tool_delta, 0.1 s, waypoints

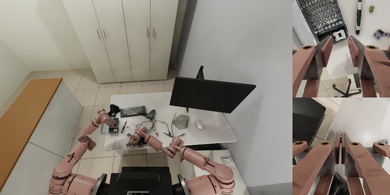R -162 1169 384, -25 96 13, -47 -24 85, 3. L -330 1070 529, 3 99 12, 97 0 -26, 27. Camera 1205, -1 77 64, 100 1 0

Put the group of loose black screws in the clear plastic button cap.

R501497501502499500497 L501500500500499499501
